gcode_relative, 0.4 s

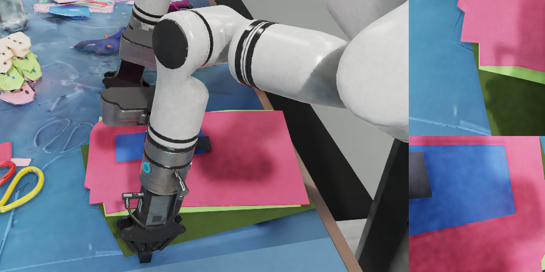R 400 -210 11, 35 -5 -94, 93 -11 35, 0. L 358 147 9, 24 5 -97, -95 -18 -24, 0. Camera 323 539 534, -9 -77 -63, -99 12 0

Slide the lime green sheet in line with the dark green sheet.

T1 G91 G1 X19.4 Y46.7 Z-0.3 A0.0 B0.2 C8.6 S0.0
T2 G91 G1 X2.3 Y-1.6 Z0.5 A0.0 B0.1 C-0.5 S0.0
